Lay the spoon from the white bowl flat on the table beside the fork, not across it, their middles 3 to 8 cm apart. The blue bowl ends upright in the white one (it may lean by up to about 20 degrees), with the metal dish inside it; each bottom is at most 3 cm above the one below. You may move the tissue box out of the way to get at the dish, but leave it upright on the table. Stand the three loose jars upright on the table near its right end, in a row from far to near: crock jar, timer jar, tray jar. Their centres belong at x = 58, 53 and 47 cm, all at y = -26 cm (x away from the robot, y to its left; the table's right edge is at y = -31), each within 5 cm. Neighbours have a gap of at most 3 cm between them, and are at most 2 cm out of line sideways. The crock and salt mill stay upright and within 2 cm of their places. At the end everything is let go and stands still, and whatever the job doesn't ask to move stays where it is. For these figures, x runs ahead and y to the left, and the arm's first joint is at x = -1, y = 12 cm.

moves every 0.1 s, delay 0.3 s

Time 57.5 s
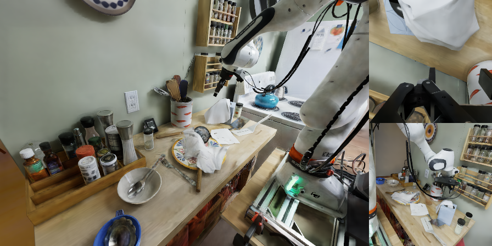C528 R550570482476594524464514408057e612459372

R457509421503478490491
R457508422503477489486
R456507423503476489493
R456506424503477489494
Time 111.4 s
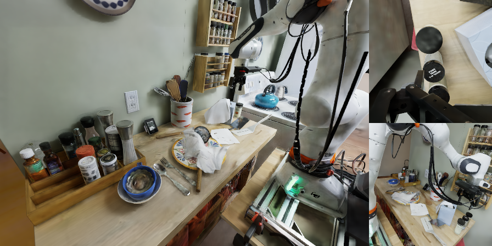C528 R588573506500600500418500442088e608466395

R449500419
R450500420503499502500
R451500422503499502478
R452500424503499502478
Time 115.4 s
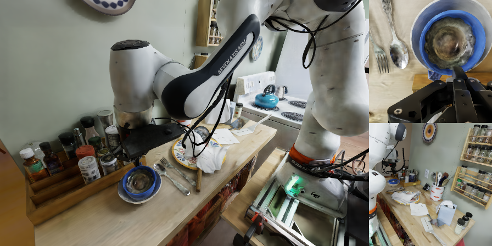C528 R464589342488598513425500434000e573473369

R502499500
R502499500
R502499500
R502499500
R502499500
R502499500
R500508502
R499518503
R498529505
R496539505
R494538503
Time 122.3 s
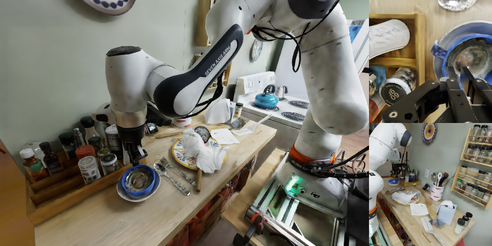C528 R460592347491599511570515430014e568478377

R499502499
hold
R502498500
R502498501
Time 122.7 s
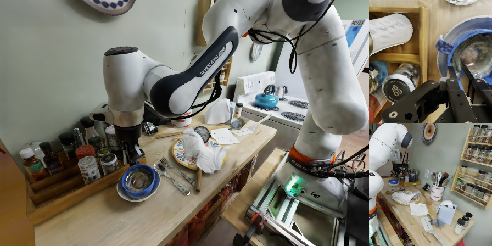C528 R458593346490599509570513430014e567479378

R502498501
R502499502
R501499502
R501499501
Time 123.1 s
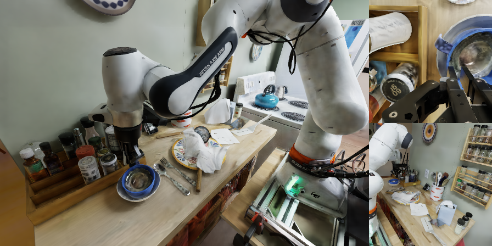C528 R458593346491599509571513430014e566480378

R501499501
R501499501
R499504504
R497510506
R496516507
R494521507
R494522503
R493521500
R492519496
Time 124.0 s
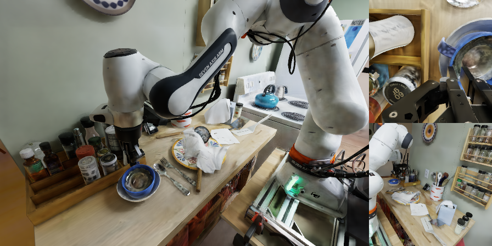C528 R458594348491599510571514431014e566480379

R491517494498501503500
R491515494498501503500
R492515494498501503500
R492515494498501503500
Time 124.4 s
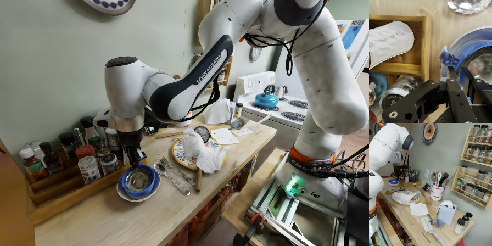C528 R458598350493599511571513431014e564482380

R493516494498502503500
R494518495498502502500
R495519495498502502500
R495515495498502502500
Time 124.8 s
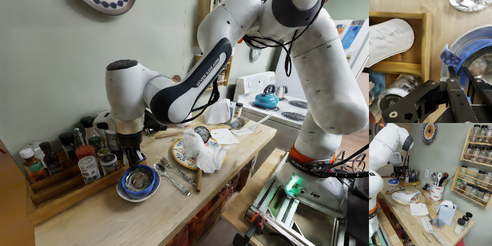C528 R458600350492599511572514432014e564483380

R494512494499502502500
R494509494499502503500
R494509494499502503500
R494509495498502502500
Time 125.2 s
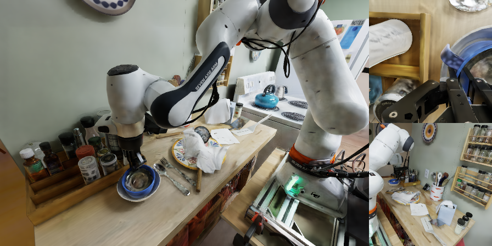C528 R458603350492599510572513432014e563484380

R494509495498502502500
R495508496
R497507496
R499507497
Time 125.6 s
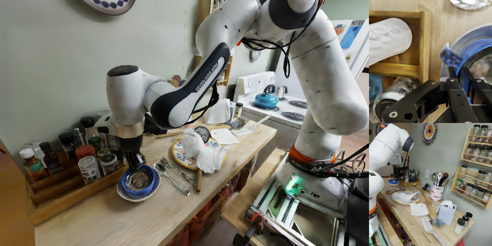C528 R457603350491599510571514431014e562484380

R500507497
R501507497
R501507497
R501507497
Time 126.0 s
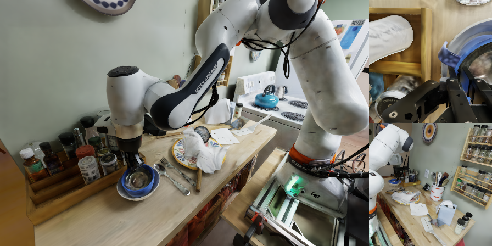C528 R456603349490599510570515430014e562484380

R501507497
R501507497
R501507497
R501507497
R501507497
R501508496
R501509495
R501511494
R502512494
R502513493
R503515492
R503514492
R503514492
R503514492
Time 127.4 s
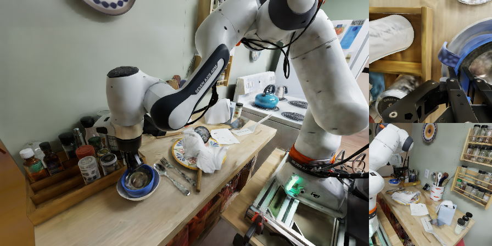C528 R456603349489599511570515430014e562484379

R504514492
R504514492
R504514492
R504514492
R504514492
R504514492
R504514492
R504514492
R504514492
R504514492
R503510494
R503507495
R503503496
R503499497
R502495498
R502491498
R503487498
R503483498
R504479498
R505476499
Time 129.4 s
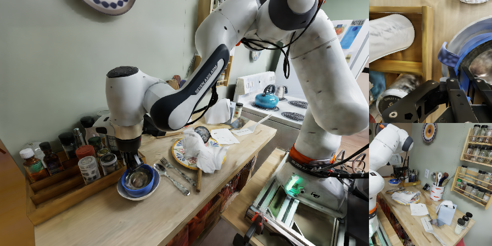C528 R455603349489599511570516430014e562484379

R507466499
R510457500
R517447497500498498528
R524440495501498497528
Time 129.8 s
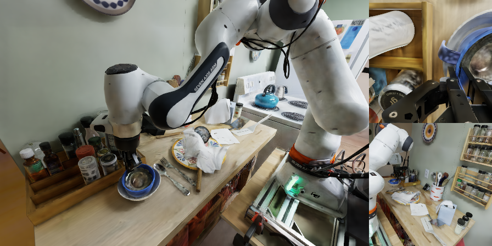C528 R454601348488599510569515429014e562483379

R533437492502497497540
R540438491502497496540
R542447493502497496540
R541456496503498496540
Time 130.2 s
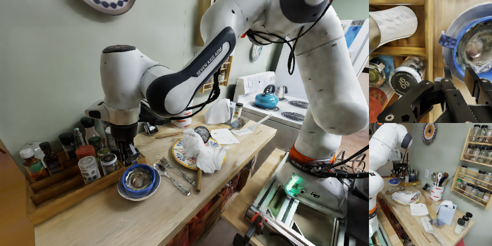C528 R454587345487599508568514428033e568478377

R534472501503498496537
R528484504503498496528
R523492505502498496519
R520496505501498496510
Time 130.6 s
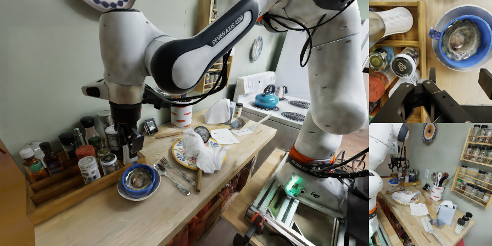C528 R460574341487599508568515429069e575471373

R518496504501498496500
R517495504501497497500
R515494503501498498500
R511494502
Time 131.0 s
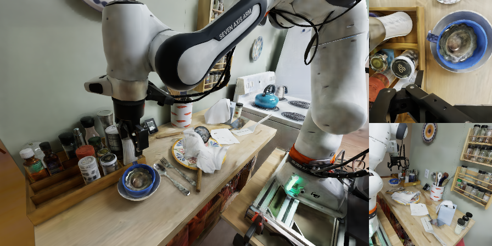C528 R462573342488599509569515429088e578470371

R507496501
R503498501
hold
R498501500
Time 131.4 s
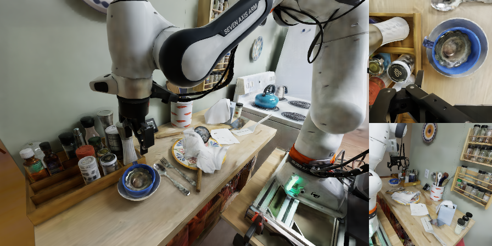C528 R466572343490599509570514430088e581468371

R497501499
R497501499
R497501498
R497501498
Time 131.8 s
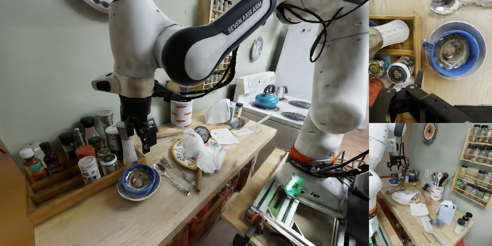C528 R467572343490599510570514430088e582467370

R497501498
R497501498
R497501498
R497501498
R497501498
R497501498
R497500499
R497499499
R497499499
R498499499
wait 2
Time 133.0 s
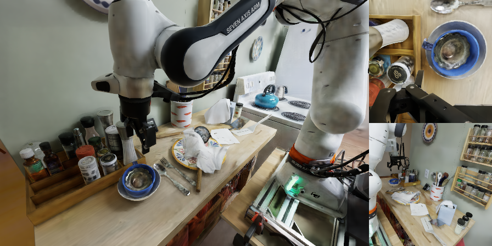C528 R466572343490599509570514430088e581468370

hold
hold
hold
hold
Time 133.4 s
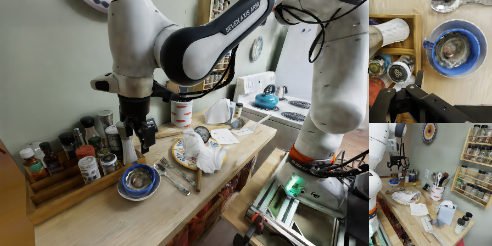C528 R466572343490599509570514430088e581468370

done
